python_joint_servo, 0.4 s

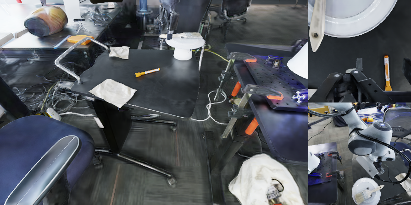R joints -43 19 19 -137 -15 157 -36, 469 -186 145, 2 -2 -100, -41 91 -2, 59. Camera 438 463 377, 10 -71 -70, -99 -13 -1
arm.servo_j([-0.747, 0.336, 0.334, -2.399, -0.264, 2.737, -0.630])
arm.gripper.move(0.059)

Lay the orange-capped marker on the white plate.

arm.servo_j([-0.564, 0.590, 0.307, -2.186, -0.398, 2.727, -0.524])
arm.gripper.move(0.036)
